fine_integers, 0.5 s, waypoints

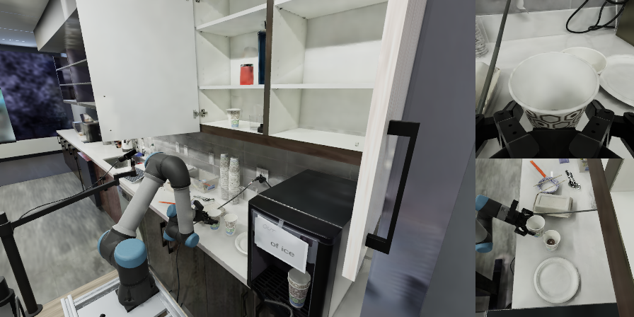R 541 123 108, 85 -22 -47, -26 -97 0, 76. Camera -248 -848 890, 69 66 -29, 69 -72 0
54103,12280,10832,25684,-3367,15363,7578

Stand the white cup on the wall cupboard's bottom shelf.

54368,12074,20587,25662,-3388,15415,7600
